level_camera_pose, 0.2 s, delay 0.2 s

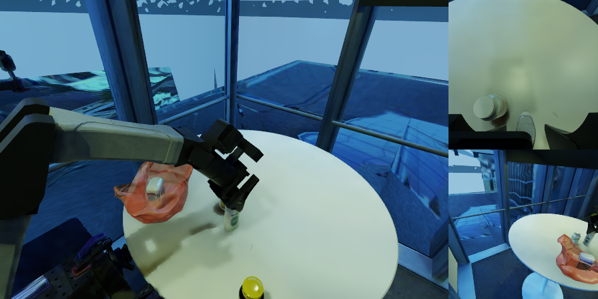R 38 443 433, 55 77 34, 52 0 -85, 64. Camera 553, 2 54 84, 100 -4 0
R509611358555577534552500415064

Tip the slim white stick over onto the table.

R509612358555577533552500415065
